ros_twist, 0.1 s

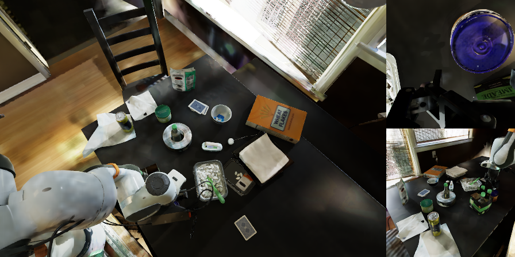R 339 -151 104, 1 -1 -100, -77 64 -1, 88. Camera 311 -319 1065, 33 30 -89, 65 -76 -1

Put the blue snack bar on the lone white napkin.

twist: {linear: {x: 0.132, y: -0.024, z: 0.072}, angular: {x: 0.04, y: -0.01, z: -0.17}}
gripper: {position: 0.074}
